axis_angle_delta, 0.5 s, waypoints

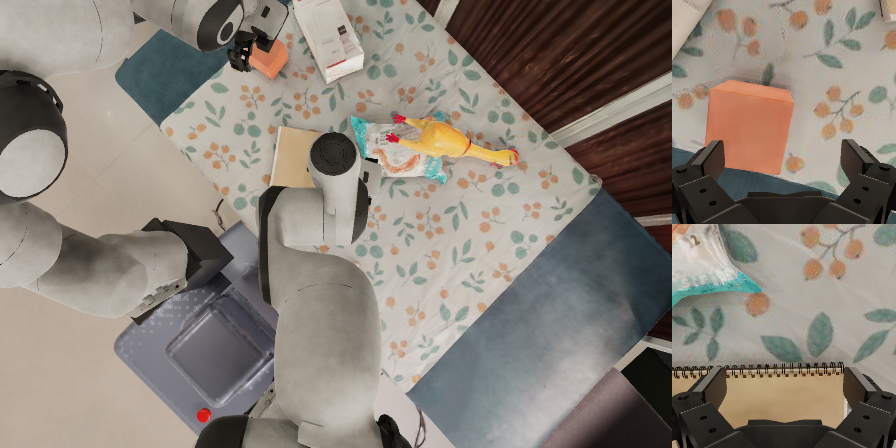R 430 76 73, 1 -1 -100, -80 -60 -1, 85. L 509 428 107, -2 1 -100, -93 -36 1, 85. Camera 332 -28 974, 4 5 -100, 73 -69 0

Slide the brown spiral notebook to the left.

right position: 0.6 -0.7 -6.1; rotation: 0.35 0.50 0.79 1.9
left position: -14.8 -4.3 -0.1; rotation: 0.11 0.14 0.98 41.1; gripper: 8.5
